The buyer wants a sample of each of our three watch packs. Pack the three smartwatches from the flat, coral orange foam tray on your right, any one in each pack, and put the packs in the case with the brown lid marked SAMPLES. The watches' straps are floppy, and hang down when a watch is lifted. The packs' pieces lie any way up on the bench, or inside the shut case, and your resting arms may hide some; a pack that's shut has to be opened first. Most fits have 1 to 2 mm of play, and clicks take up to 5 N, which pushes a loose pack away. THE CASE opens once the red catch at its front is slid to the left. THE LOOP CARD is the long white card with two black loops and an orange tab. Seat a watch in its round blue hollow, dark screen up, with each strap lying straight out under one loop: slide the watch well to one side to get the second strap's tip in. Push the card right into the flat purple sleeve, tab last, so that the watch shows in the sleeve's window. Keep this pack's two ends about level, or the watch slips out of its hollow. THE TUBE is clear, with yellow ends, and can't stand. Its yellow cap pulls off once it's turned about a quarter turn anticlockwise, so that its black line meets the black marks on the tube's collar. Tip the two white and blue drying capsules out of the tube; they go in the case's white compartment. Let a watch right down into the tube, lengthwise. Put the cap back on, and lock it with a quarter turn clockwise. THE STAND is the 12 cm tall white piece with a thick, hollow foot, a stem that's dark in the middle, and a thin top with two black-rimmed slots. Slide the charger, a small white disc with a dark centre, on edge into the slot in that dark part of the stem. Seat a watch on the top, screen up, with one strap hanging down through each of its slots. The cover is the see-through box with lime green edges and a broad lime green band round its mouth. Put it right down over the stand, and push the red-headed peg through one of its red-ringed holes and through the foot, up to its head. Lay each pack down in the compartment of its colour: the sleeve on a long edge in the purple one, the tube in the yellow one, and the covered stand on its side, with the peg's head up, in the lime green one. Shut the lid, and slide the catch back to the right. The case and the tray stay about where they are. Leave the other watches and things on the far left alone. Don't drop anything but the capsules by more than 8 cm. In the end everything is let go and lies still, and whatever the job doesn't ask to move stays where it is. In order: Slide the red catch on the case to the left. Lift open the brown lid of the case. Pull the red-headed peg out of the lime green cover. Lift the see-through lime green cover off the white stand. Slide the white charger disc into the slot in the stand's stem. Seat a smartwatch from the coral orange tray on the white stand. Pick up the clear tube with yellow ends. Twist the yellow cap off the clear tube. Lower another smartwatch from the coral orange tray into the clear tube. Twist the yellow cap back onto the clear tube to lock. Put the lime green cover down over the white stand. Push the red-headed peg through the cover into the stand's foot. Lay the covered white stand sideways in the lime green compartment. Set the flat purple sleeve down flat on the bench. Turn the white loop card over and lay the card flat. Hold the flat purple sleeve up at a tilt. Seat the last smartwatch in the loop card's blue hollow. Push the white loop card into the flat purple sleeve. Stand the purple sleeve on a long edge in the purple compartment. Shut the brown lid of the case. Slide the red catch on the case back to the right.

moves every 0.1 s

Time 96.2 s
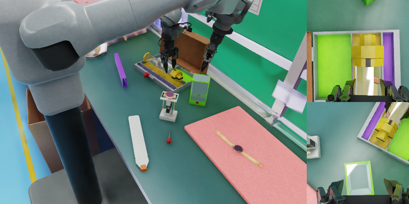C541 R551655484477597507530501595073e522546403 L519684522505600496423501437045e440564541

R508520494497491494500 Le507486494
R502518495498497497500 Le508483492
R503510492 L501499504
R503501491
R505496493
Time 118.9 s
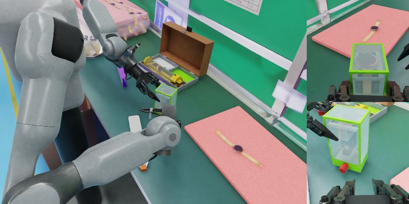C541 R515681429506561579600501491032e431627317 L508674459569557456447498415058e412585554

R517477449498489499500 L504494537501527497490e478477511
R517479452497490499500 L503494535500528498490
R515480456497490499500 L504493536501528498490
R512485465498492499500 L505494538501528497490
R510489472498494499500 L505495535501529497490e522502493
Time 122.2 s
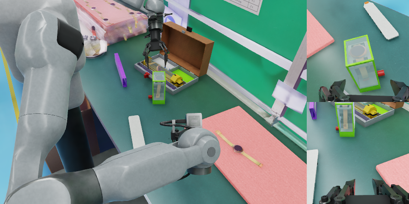C541 R522670408492562578600500510032e445607302 L501666503508574434404523515082e416573554

L486485497517514480500
L484487490518515480500
L483489488519515480500
L482492483519515481505
L482495481518515481505e469503505
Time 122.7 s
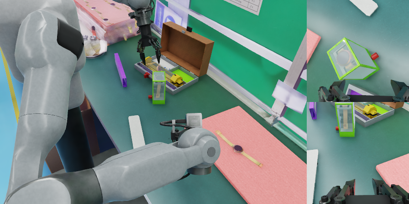C541 R522670408492562578600500510032e445607302 L495662501524589461424542549085e399566559

L482497477518516481505e472509504
L482499475518515481500
L483501472518515481500
L483504473518515482500
L483507473518515482500
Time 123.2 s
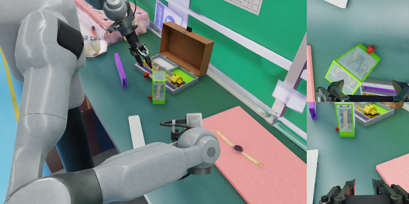C541 R522670408492562578600500510032e445607302 L491662494549586485455539580088e391570559

L485509475518515482500
L485512476518515483500e502523498
L488513478518515483500e506528497
L491515481518514482500
L494517485518513482500
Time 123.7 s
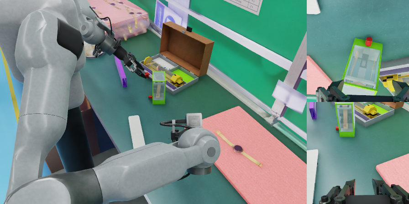C541 R522670408492562578600500510032e445607302 L489666486575566498489516598088e393580558

L499521488515511486500
L506524494513509488500
L513521499508504493500
L513521501
L510509501e503508497
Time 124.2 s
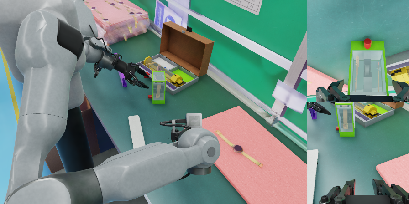C541 R522670408492562578600500510032e445607302 L494674484583555500499501600088e402589555

L503503501e496504500
hold
hold
hold
L507506499
L514512499500499500500
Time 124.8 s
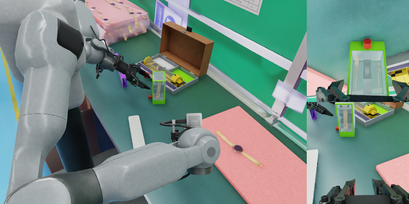C541 R522670408492562578600500510032e445607302 L496676484583555500499502600088e403590555

L517514500
L517514501500498500500
L515512501
L514511501
L508507501500500500473
